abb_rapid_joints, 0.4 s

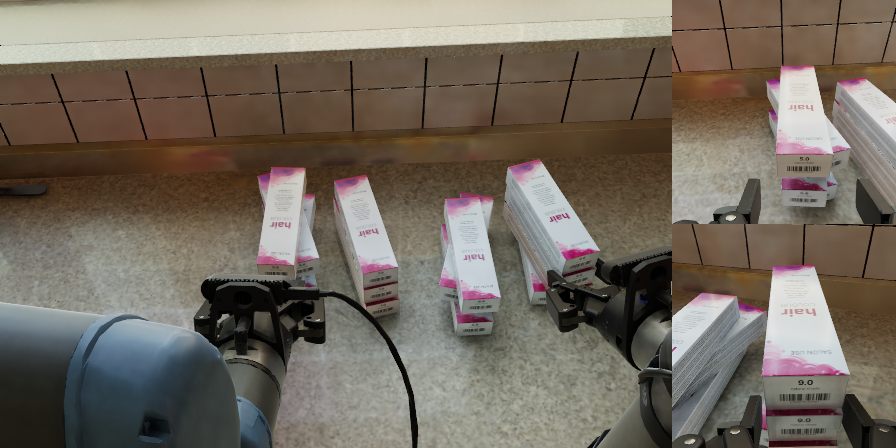R joints -75 -128 -135 55 92 -1, 603 -278 77, 86 24 -46, 27 -96 0, 56. L joints -101 -120 -135 47 96 -3, 566 92 120, 89 -7 -45, -8 -100 0, 65. Camera 5 -3 897, 65 2 -76, -2 -100 -4
T_ROB_R: MoveAbsJ [-75.3,-128.0,-135.3,54.5,92.0,-0.6], vmax, fine, tool0;
T_ROB_R: g_MoveTo 56.1;
T_ROB_L: MoveAbsJ [-100.9,-120.3,-135.0,46.5,96.5,-3.1], vmax, fine, tool0;
T_ROB_L: g_MoveTo 65.4;

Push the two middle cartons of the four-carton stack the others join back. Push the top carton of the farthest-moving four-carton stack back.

T_ROB_R: MoveAbsJ [-75.3,-130.6,-135.3,54.6,92.0,-0.5], vmax, fine, tool0;
T_ROB_R: g_MoveTo 55.8;
T_ROB_L: MoveAbsJ [-100.5,-123.4,-130.9,45.8,96.2,-2.9], vmax, fine, tool0;
T_ROB_L: g_MoveTo 56.0;
